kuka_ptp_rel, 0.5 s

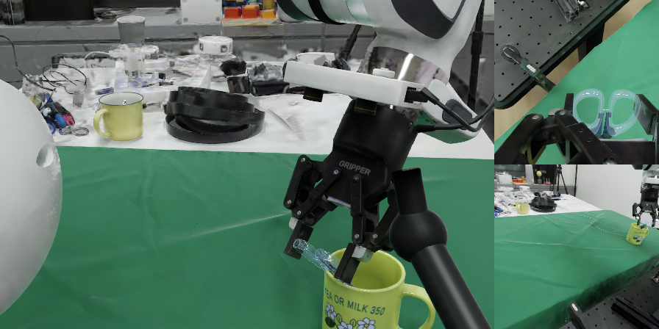R joints -22 19 -18 -122 6 103 2, 306 -244 133, -47 40 -79, 71 71 -6, 63. Camera -217 -205 464, 92 5 -40, 6 -100 0

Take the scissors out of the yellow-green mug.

PTP_REL {A1 1.01, A2 -11.77, A3 -0.38, A4 -2.61, A5 -2.98, A6 -8.46, A7 3.04}
GRIP(23.4)
